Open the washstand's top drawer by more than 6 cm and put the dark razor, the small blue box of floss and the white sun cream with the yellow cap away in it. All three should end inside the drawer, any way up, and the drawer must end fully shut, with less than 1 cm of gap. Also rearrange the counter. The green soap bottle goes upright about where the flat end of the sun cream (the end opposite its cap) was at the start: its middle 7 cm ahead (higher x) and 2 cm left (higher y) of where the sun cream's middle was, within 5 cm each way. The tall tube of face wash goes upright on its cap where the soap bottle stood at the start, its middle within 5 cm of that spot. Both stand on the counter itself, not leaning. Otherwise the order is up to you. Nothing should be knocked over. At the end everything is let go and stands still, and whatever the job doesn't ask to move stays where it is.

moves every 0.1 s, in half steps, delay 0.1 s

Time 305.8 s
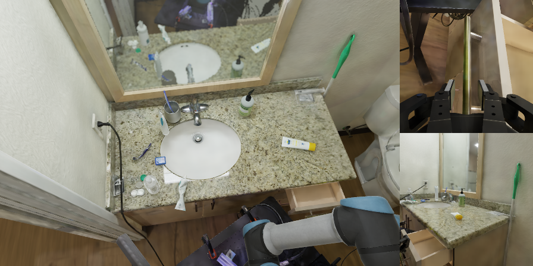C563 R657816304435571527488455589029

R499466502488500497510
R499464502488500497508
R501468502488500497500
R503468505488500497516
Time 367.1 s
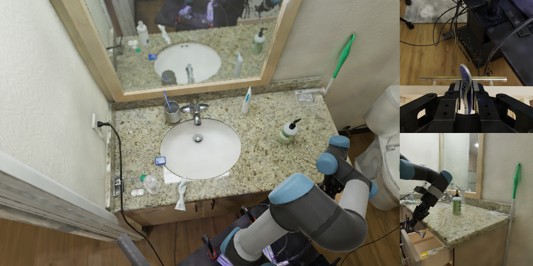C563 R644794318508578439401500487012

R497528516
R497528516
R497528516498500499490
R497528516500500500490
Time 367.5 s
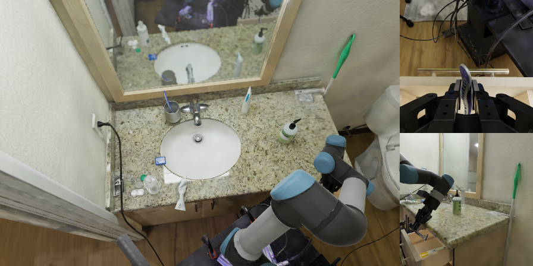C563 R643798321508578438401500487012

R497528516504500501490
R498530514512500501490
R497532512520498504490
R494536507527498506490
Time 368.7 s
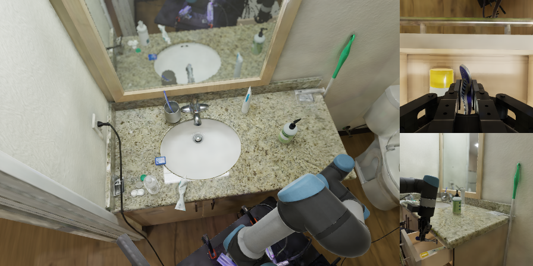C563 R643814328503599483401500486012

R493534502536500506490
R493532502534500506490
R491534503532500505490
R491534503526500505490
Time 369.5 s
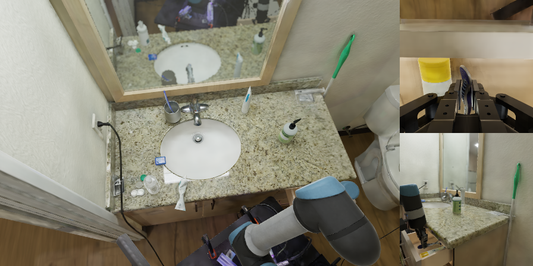C563 R643825331499598519401501487012

R491520495501500502514
R490512493499500502514
R492510493499500502505
R492496491
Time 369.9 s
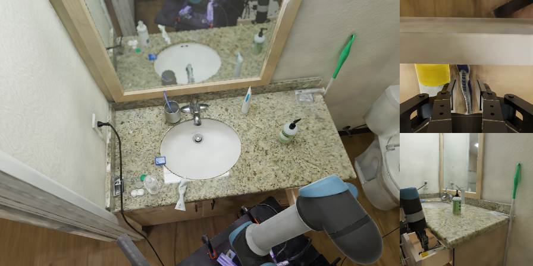C563 R643827332498598521401501487026

R493484490497500503500
R493472490495500503500
R494478492
R498476493496500499500
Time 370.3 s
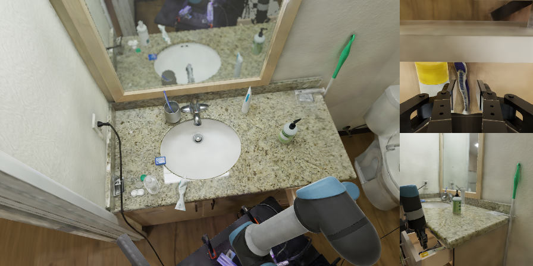C563 R642824331497598519401500487026

R500474494
R500466494496500499500
R499472496
R501472496496500499508
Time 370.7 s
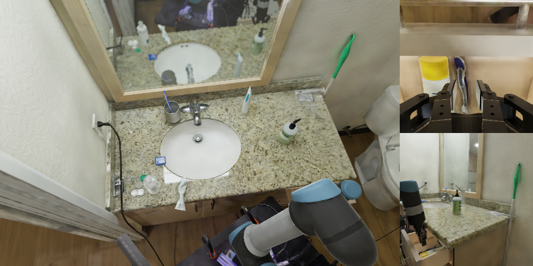C563 R642819330497599517401500487026

R501472496496500499508
R501466496494500498507
R501466496
R501470496
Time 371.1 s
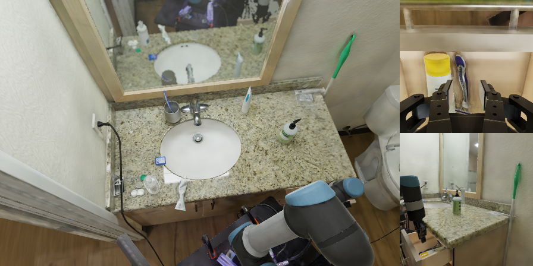C563 R642814329498599514401500487034

R501470496498500499518
R501468496496500499518
R501464496496500499516
R501464496496500499500
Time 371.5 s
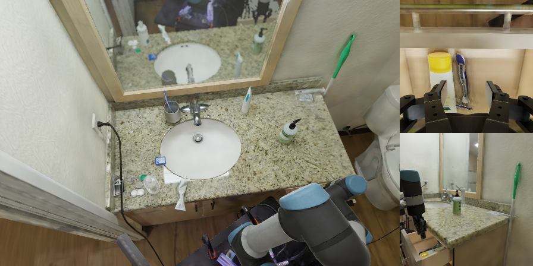C563 R642809328498599512401500487049

R501466496
R501466496496500499500
R501474498
R501474496496500499520
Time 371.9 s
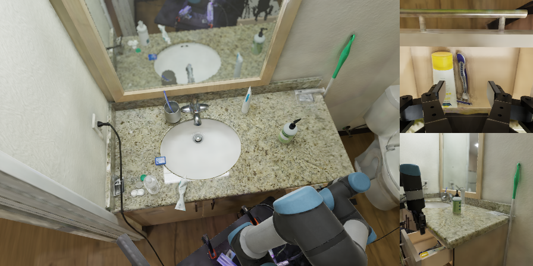C563 R642803328499599510401500487051

R501472496498500499520
R501466496496500499518
R501464498496500499506
R501464496
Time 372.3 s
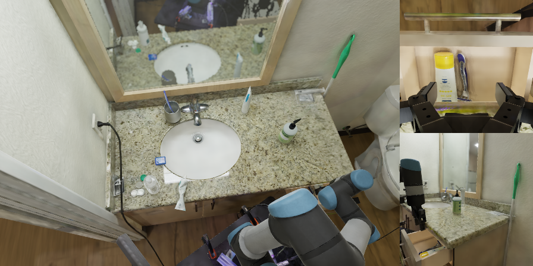C563 R642798327499600508401500487071

R501464496496500499500
R501470496
R501482498
R501492498
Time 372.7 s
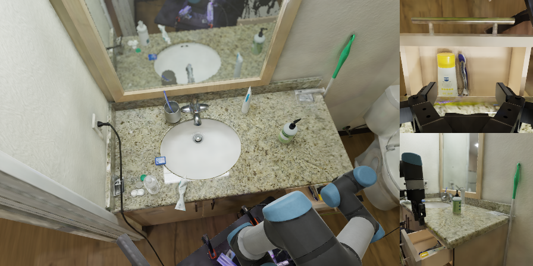C563 R642793327499600506401500487072

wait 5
R496500507
R486498525
R468496553499500502500
R445496582
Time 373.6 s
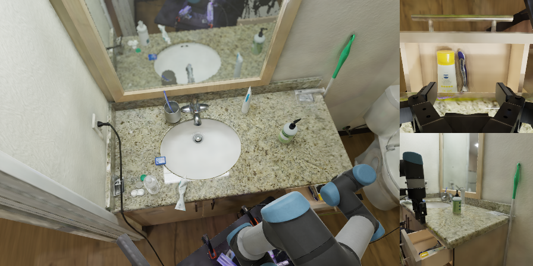C563 R641792329499600506401500487072

R421494606497500503500
R396494626
R370492639
R338494646498500501500
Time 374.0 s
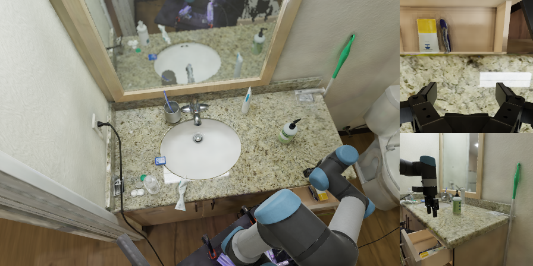C563 R626790348498600505401499487072

R308492648495500503500
R279492641
R251492629496500501500
R226494609
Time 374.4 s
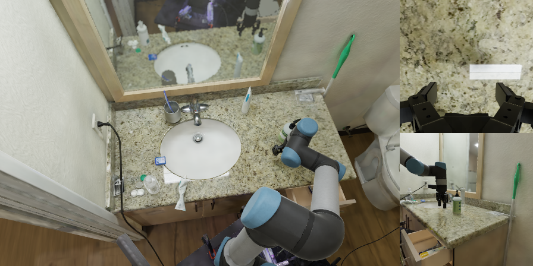C563 R591788375497600503401498487072

R208496585496500499500
R196498556
R192498526496500499500
R192498497
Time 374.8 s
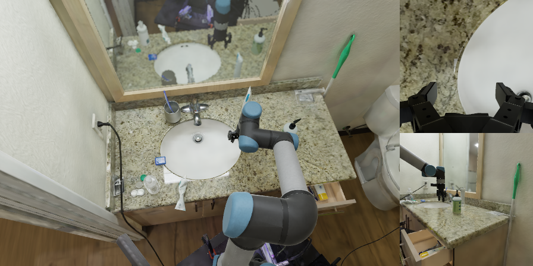C563 R538786390498600502401498487072

R202498471496500499500
R220500447
R244502429497500497500
R274504419
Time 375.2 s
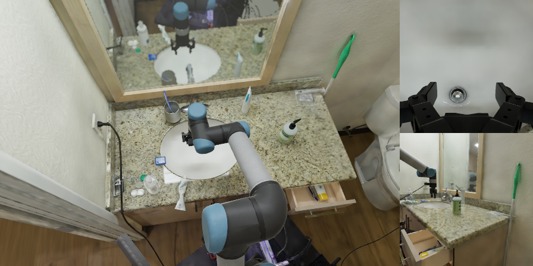C563 R485785384498600500401498487072

R307504418
R347504426
R388506440
R433506459
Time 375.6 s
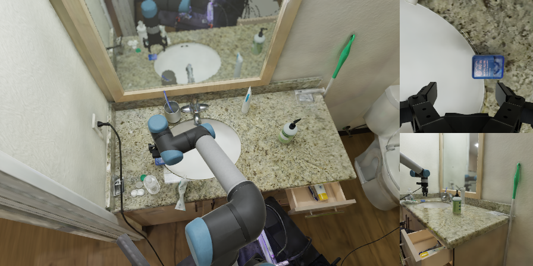C563 R452784370499600500401499487072

R470506481
R492506493
R497506497
R499506498
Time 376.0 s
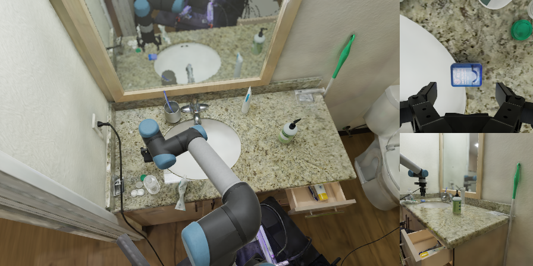C563 R446784367499600500401499487072

R499506498
R499506498
R499504498
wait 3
R500528500501498498500
R500576500
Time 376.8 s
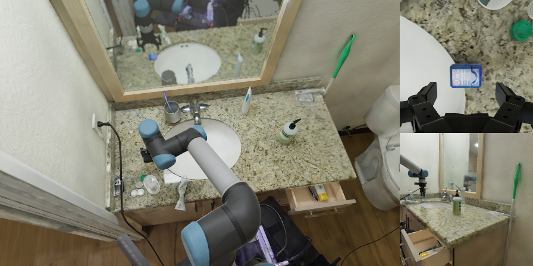C563 R445785367499600500401499487072

R502596499500496500500
R504566495
R504524495
R504506495
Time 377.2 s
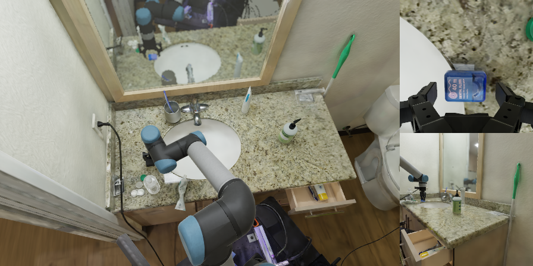C563 R445797367499600500401499485072

R504506495
R504504495
R502502499
hold
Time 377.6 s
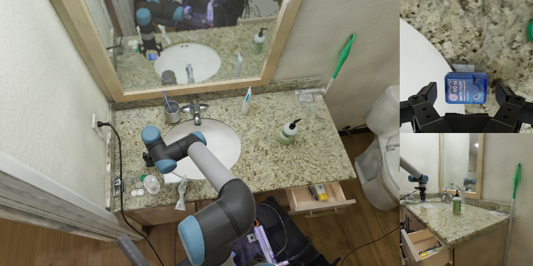C563 R446798367500600500401500485072

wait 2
R501500498500500500460
R501500498500500500460
R501500498500500500460
R500498500500500500460
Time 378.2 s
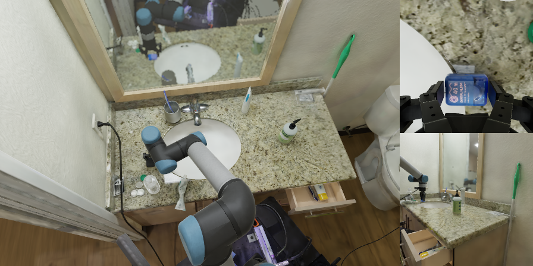C563 R446798366500600500401500485051

R500498500500500500460
R500498500500500500460
R500498500500500500460
hold
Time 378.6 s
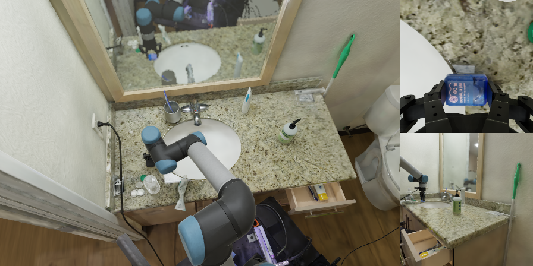C563 R446798366500600500401500485047

R499488502
R499476502
R499466502
R499462504
R496460505
